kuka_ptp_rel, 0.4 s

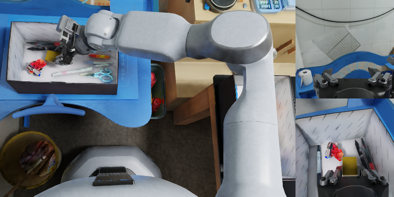R joints -157 -82 90 74 85 -22 -16, 482 197 57, 7 60 -80, 98 -20 -6, 36. L joints 100 -63 -74 -136 -40 34 22, 414 325 327, 93 -27 -26, -28 -96 0, 90. Camera 153 0 906, 21 -14 -97, -4 -99 13

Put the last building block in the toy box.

R: PTP_REL {A1 8.55, A2 6.73, A3 3.98, A4 11.92, A5 2.95, A6 -3.29, A7 3.27}
R: GRIP(0.0)
